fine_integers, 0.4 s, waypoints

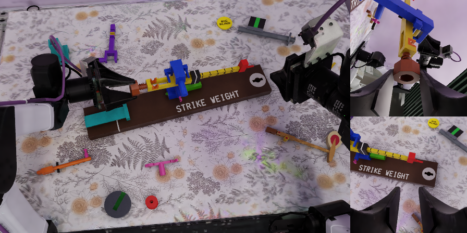R 301 -221 244, 84 37 -39, 40 -92 0, 28. L 344 103 146, 21 -97 -13, 49 -1 87, 34. Camera -47 19 813, 42 -2 -91, -7 -100 -1
30107,-22146,24352,-23872,-5003,-15879,2828,34369,10304,14629,15986,5925,-2120,3398

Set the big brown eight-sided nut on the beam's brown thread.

30107,-22146,24351,-23869,-5004,-15882,2856,34639,10305,14385,15906,6016,-2164,0
